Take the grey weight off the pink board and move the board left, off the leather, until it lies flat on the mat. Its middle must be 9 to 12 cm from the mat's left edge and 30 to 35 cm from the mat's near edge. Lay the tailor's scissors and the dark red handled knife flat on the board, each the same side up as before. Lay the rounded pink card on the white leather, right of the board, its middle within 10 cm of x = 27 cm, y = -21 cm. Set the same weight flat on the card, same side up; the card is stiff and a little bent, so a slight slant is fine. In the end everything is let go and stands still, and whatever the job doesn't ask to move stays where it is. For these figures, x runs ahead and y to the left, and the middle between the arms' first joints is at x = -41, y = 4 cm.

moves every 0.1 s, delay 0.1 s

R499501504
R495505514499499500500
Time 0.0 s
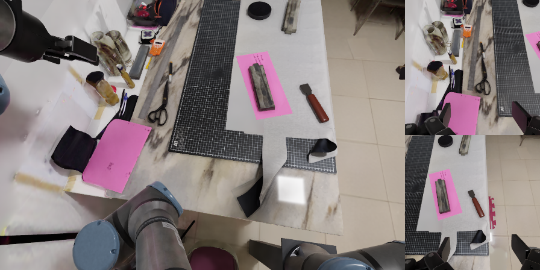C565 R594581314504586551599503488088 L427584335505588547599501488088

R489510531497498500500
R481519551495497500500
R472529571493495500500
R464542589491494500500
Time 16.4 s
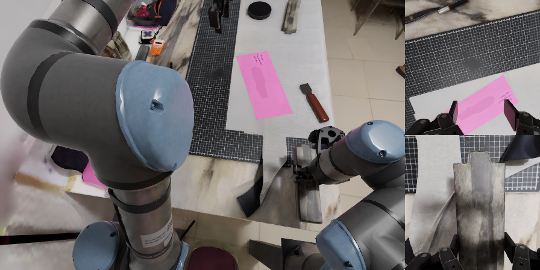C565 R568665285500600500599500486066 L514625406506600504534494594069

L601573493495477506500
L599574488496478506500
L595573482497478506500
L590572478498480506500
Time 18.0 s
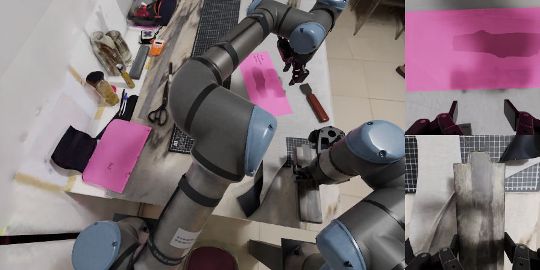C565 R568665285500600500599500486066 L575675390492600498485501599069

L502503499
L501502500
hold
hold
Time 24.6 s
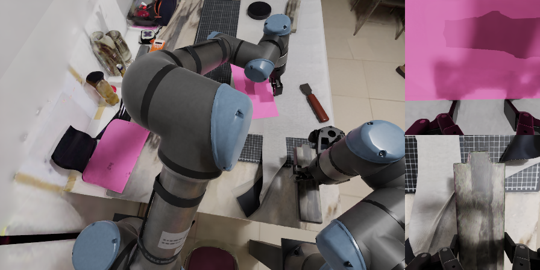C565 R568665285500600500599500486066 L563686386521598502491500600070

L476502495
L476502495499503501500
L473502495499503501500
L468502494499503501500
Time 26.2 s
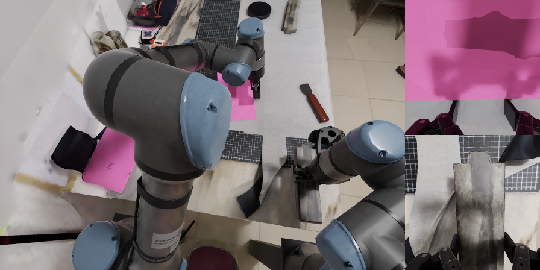C565 R568665285500600500599500486066 L544686383521598500500500600070

L476502497
L476502497499502501500
L475502497499503501500
L476502497
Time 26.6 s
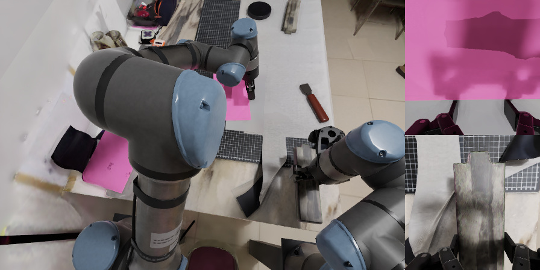C565 R568665285500600500599500486066 L539686382521598499502500600070

L476502497500503500500
L475502497
L475502497500503500500
L475502497
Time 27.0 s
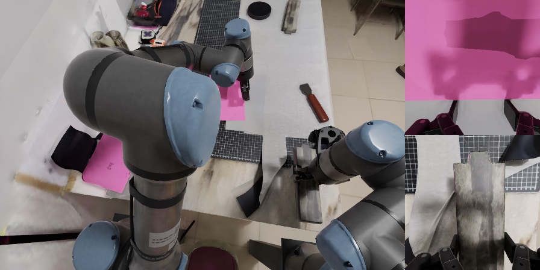C565 R568665285500600500599500486066 L534686382521598499505500600070

L476502498
L476502498499503501500
L475501498
L475501498499503501500
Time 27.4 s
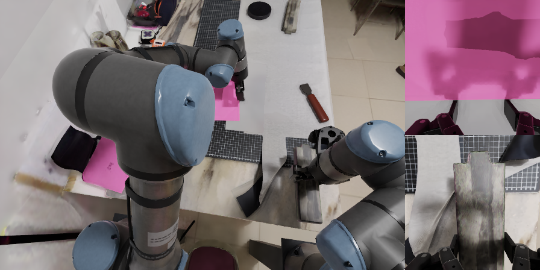C565 R568665285500600500599500486066 L529686382521598499507500600070

L475501498
L476501498
L478502498499502501500
L481502498
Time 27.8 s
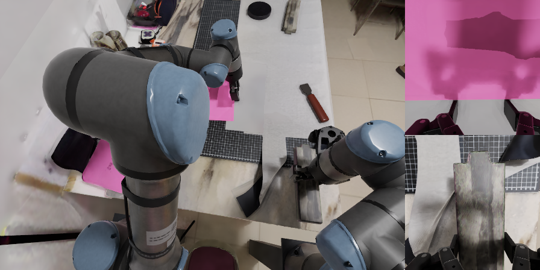C565 R568665285500600500599500486066 L524686381521598498509500600070

L483502499
L484502499
L485501499
L485501499
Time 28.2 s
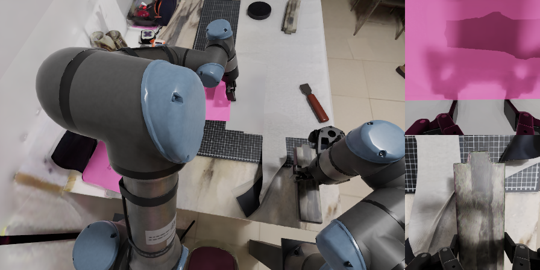C565 R568665285500600500599500486066 L521686382521598498511500599070

L486501499
L487501499
L488501499
L489501500
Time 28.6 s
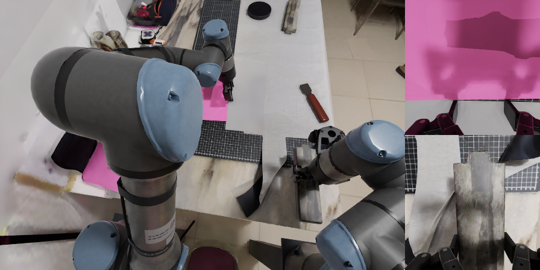C565 R568665285500600500599500486066 L518686382521598497510500599070

L490501500
L491501500
L492500500
L492500499
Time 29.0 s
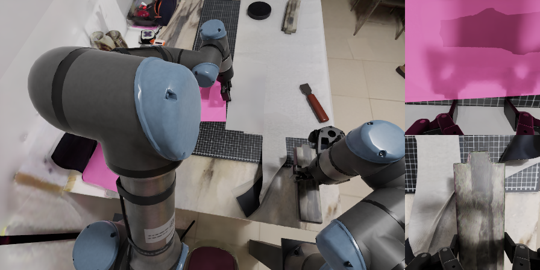C565 R568665285500600500599500486066 L516686382521598497510501599070

L493500499
L493500499
L493500499
L493500499
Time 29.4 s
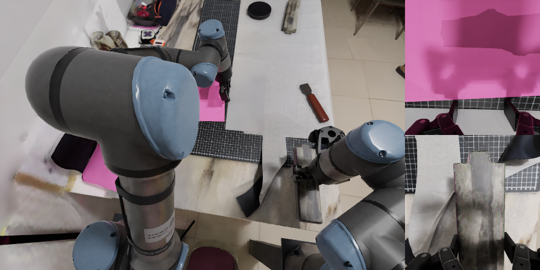C565 R568665285500600500599500486066 L515686382521598497510501599070

L493501499
L494500500
L494500500
L494500500
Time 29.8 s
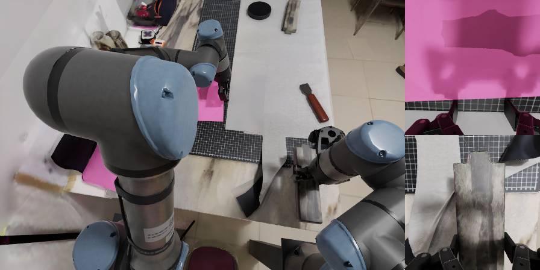C565 R568665285500600500599500486066 L514686382521598497510501599070

L494500499
L494500499
L494500499
L495500499
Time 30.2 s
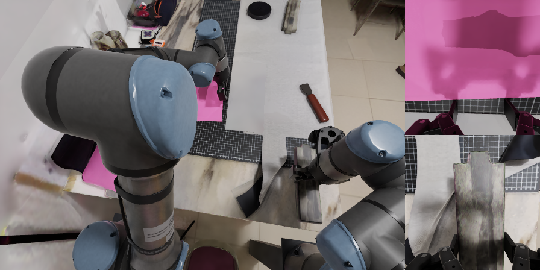C565 R568665285500600500599500486066 L513686382521598497510501599070

L496501499
L496501499
L497501499
L500500500
hold
L500499500
L500498500
hold
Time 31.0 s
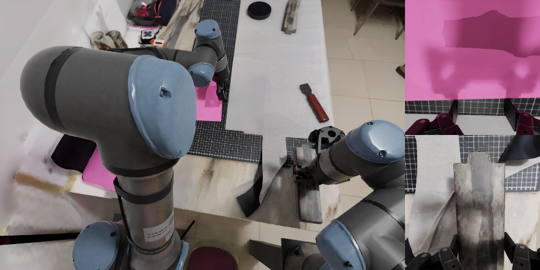C565 R568665285500600500599500486066 L512686382521598497510501599070

hold
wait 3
L501496500
L501493500
L501484500501500500472
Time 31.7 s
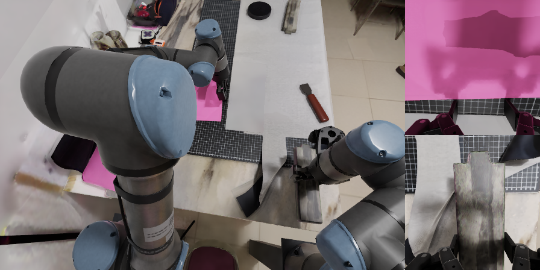C565 R568665285500600500599500486066 L512686382520598497510501599070

L501476500501500500472
L501466500501500500472
L501458500
L500465500500500500482
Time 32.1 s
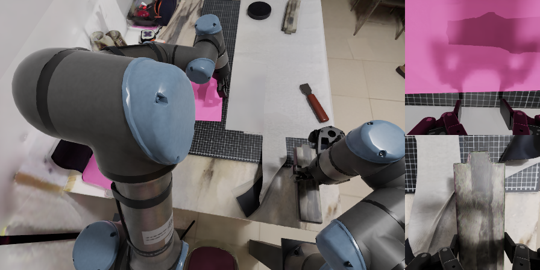C565 R568665285500600500599500486066 L513680382520598497510501599046

L500474500
L500485500
L500492500
L500496500
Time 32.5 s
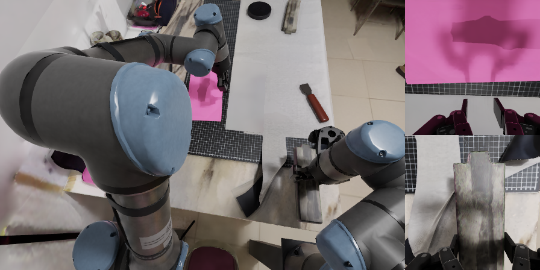C565 R568665285500600500599500486066 L513674382520598497510501599042

hold
hold
hold
hold
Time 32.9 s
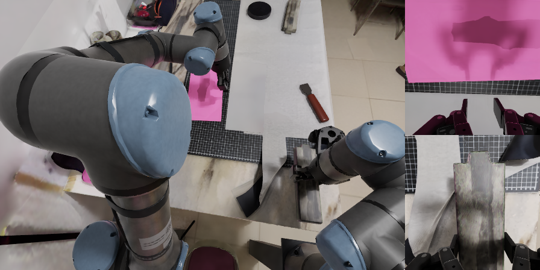C565 R568665285500600500599500486066 L513673382520598497511500599042

hold
L499501500
L496501501501503500500
L491502501502506500500
L485502502502509501500
L478501502503513501500
L471501503504517502500
L465501503505521503500
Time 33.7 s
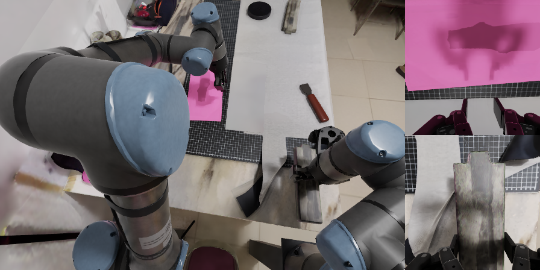C565 R568665285500600500599500486066 L509673382520598498519498598042

L459501503506524503500
L454501503507527504500
L450501503507530504500
L447501502507532504500
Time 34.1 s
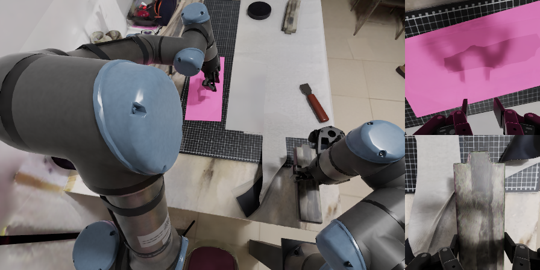C565 R568665285500600500599500486066 L499674383517599499539494592042

L444501501506534505500
L442501499506536505500
L441501498506537505500
L440501496505538506500
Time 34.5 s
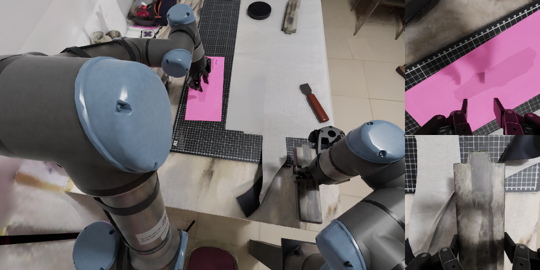C565 R568665285500600500599500486066 L486674383513599500563491577042

L440501494505538506500
L440502493504538506500
L442502491503538506500
L444502490503537505500
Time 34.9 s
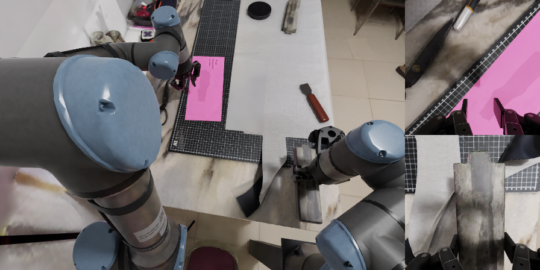C565 R568665285500600500599500486066 L472674382508600501585492553042

L446501489502536505500
L449501489501534505500
L452501488501532505500
L456501488500530505500
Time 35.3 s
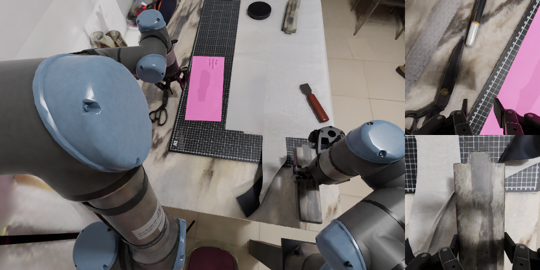C565 R568665285500600500599500486066 L459675380505600501597495526042

L461501489500527504500
L466501490500524503500
L472501491500520503500
L477501492500516502500
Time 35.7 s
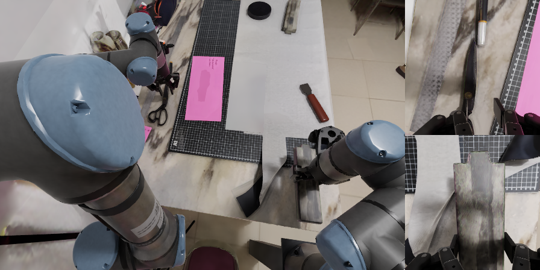C565 R568665285500600500599500486066 L450675377502600500600498504042

L484500494500512502500
L489500496500507501500
L494500497500504501500
L496500498
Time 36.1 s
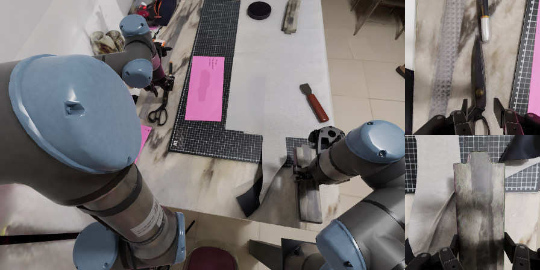C565 R568665285500600500599500486066 L446675376500600500600500495042

L498500499
hold
hold
hold
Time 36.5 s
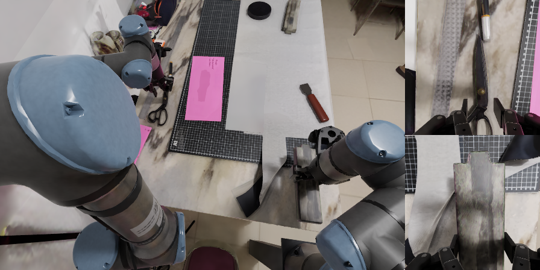C565 R568665285500600500599500486066 L446675376500600500600500494042

hold
L501506499
L503512499
L504518499
L505522498499499500500
L505524498
L504524499
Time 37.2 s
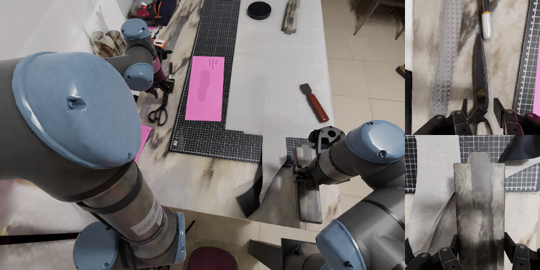C565 R568665285500600500599500486066 L446679375500600500600500494042

L503523499
L502519499
L502516500
L502511500
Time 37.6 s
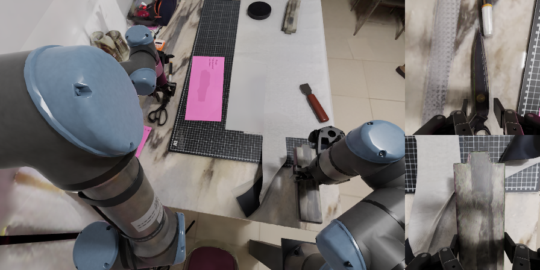C565 R568665285500600500599500486066 L447684375500600500600500495042

L501507500
L501504500500499500460
L501503500500499500460
L501502500500499500460
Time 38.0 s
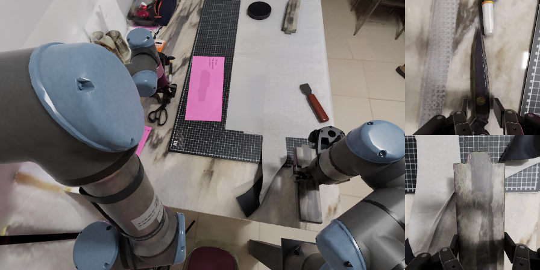C565 R568665285500600500599500486066 L447685375500600500600500495042

L501502500
L501501500500500500468
L501501499500500500477
L501501499500500500477
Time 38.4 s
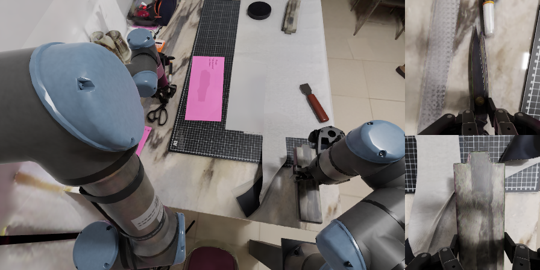C565 R568665285500600500599500486066 L447685376500600500600500496023

L501501499500500500477
hold
hold
hold
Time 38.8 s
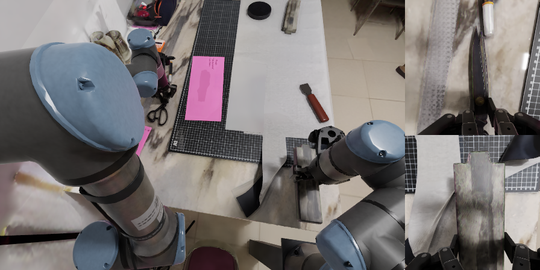C565 R568665285500600500599500486066 L447685376499600501600501496023

hold
L500499499
L500497499
L500490499
L500483499
L500473500
L500465501
L500466501
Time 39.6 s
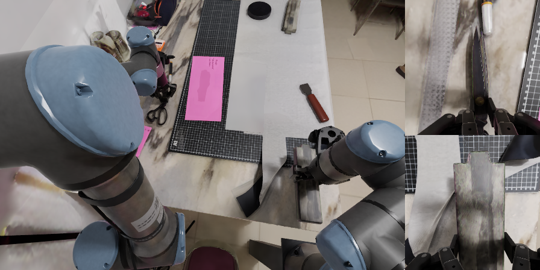C565 R568665285500600500599500486066 L447681375500600500600500496023

L500468501
L500476501
L500484501
L500490501
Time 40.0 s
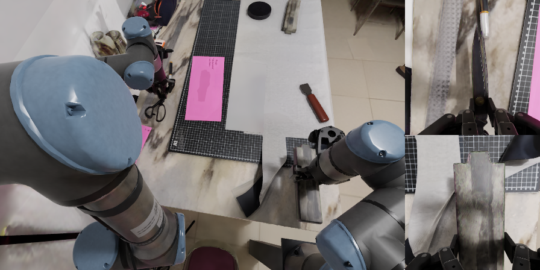C565 R568665285500600500599500486066 L447675375500600500600500496023

L500493501
L500495502
L500496502
L500497502
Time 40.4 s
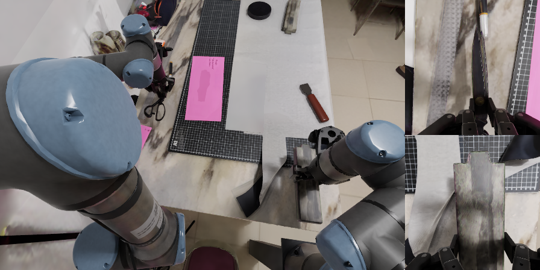C565 R568665285500600500599500486066 L447674375500600500600500496023

L500498501
hold
hold
L513501505
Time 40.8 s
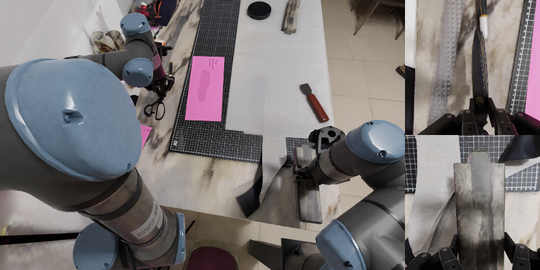C565 R568665285500600500599500486066 L447673375499600500600501495023

L549503517
L597506527500498499490
L643510531499497499490
L626509524
L636512516499497500490
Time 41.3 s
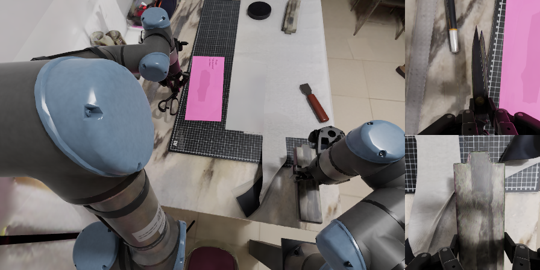C565 R568665285500600500599500486066 L466674381500600501600500496023

L615511507
L585509502
L555507500
L530505499
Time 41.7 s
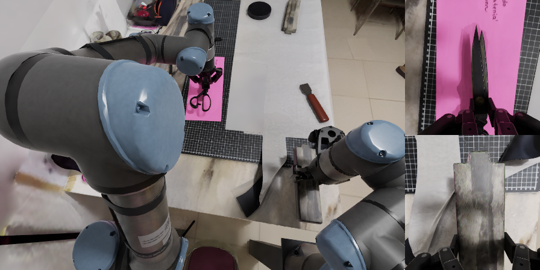C565 R568665285500600500599500486066 L494676385500600500600500498023

L514504499
L505503499
L499502499
L495501500
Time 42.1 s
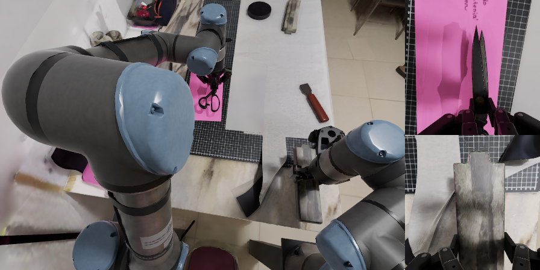C565 R568665285500600500599500486066 L501677384500600500600500499023

L494500500
L494500500
L495500500
L497499500
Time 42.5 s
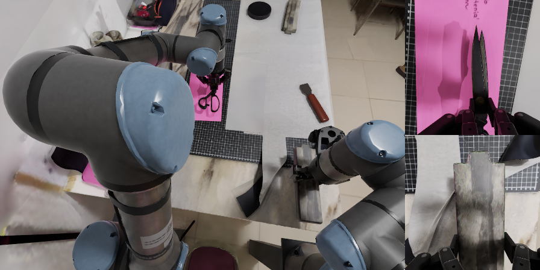C565 R568665285500600500599500486066 L500677384500600499600500499023

L499498500
hold
hold
hold
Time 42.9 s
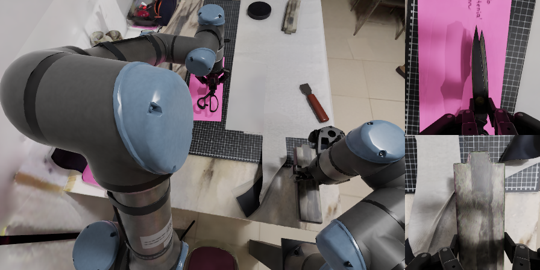C565 R568665285500600500599500486066 L499677384500600500600500499023

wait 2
L501506500
L501512500
L500518501
L500521500
L500520499
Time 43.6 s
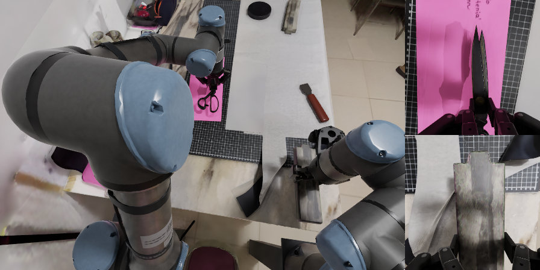C565 R568665285500600500599500486066 L499679385500600500600500499023

L500519499
L500515499
L499513499
L499509499
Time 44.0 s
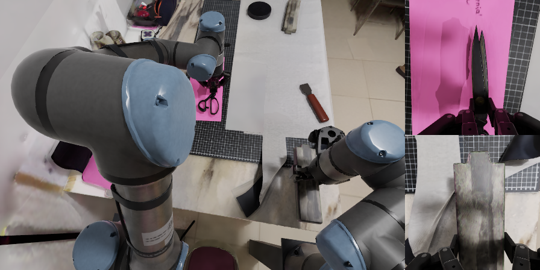C565 R568665285500600500599500486066 L500683385500600500600500499023

L499506499
L499504499500500500519
L499503499500500500519
L499503500500500500519
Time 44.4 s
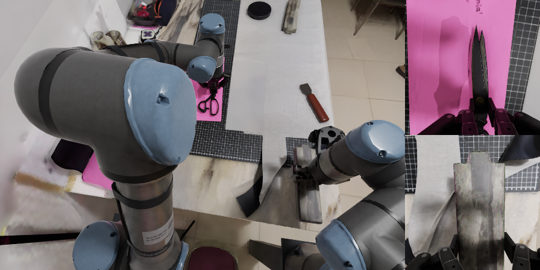C565 R568665285500600500599500486066 L500684384500600500600500499023

L499502500500500500519
L499502500500500500517
hold
hold
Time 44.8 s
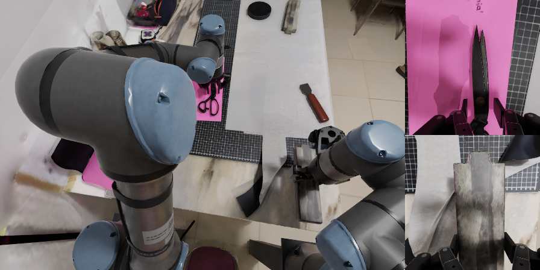C565 R568665285500600500599500486066 L499684384500600500600500499042

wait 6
L501496500
L501493500
L501483500
L501473501
L501460501500500500509
L501451501500500500509
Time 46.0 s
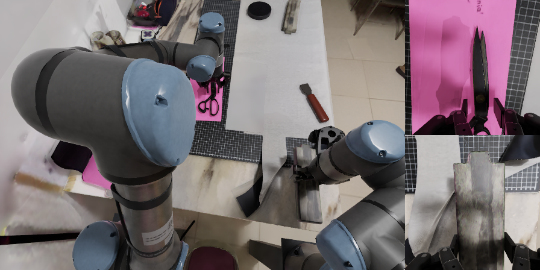C565 R568665285500600500599500486066 L499681384500600500600500499042

L501459500500500500509
L501469500500500500509
L501481500
L501490500
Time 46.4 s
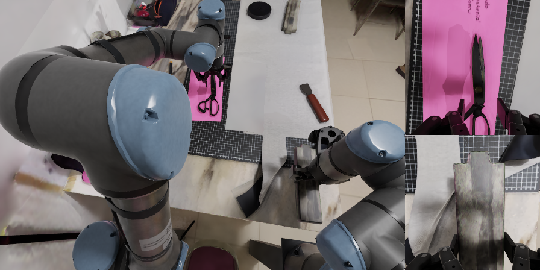C565 R568665285500600500599500486066 L499672384500600500600500499051

L500494500
L500496500
L500498501
L500499501
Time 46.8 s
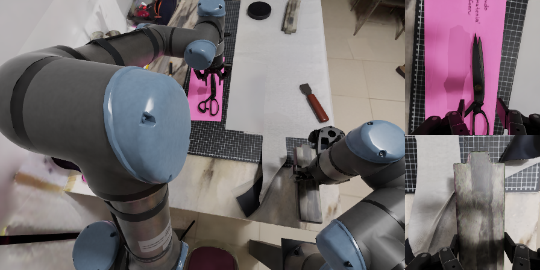C565 R568665285500600500599500486066 L499670384500600500600500499051

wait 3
L507500501
L525499505500498500500
L553499509500496500500
L587499511500493500500
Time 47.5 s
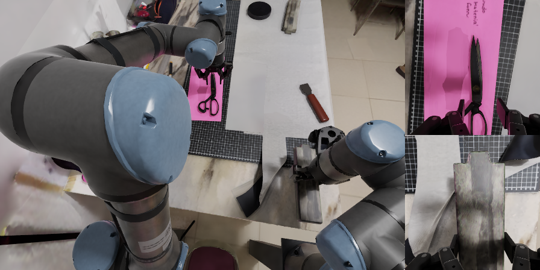C565 R568665285500600500599500486066 L502670385500600500600500499051

L621500509500491500500
L603500505500492500500
L624502496500491500500
L642504483499490500500
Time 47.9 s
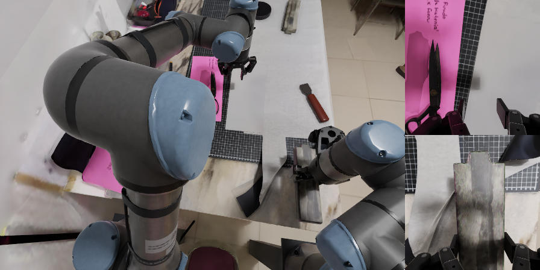C565 R568665285500600500599500486066 L524669388500600501600500505051

L616504483499492500500
L633507469499491500500
L598506473500494500500
L613509460500493500500
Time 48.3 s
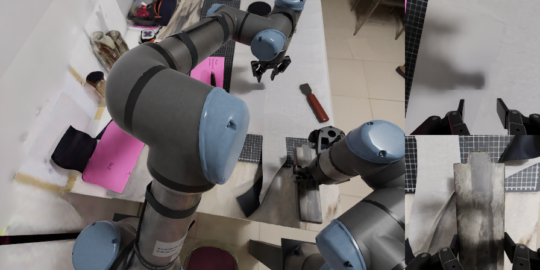C565 R568665285500600500599500486066 L558670384500600500599500513051

L620511448500492500500
L597509455500493500500
L598511448500493500500
L586510448499494500500
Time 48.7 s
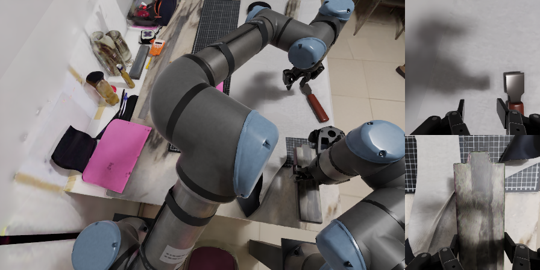C565 R568665285500600500599500486066 L584671374500600501598500519051

L570509455499495501500
L549508466499496501500
L530506478
L515505488
